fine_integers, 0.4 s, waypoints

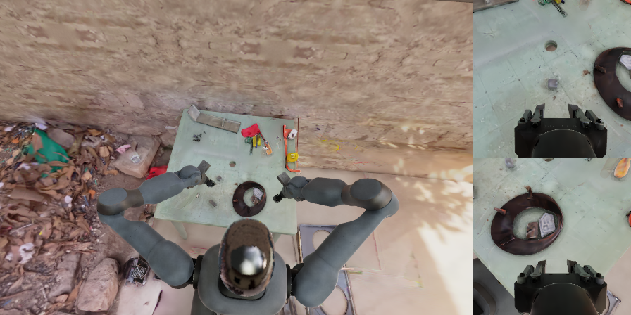R 448 -164 127, 19 18 -97, 68 -73 0, 39. L 518 206 98, 34 -22 -91, -54 -84 -1, 45. Camera -87 25 1430, 51 4 -86, 10 -99 2
44826,-16444,12652,-28104,-11117,-3690,3887,51847,20620,9819,28446,-8432,6074,4510

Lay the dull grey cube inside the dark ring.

44098,-21209,12626,-28170,-11050,-3655,3816,55065,19209,7335,28679,-9113,4835,4364
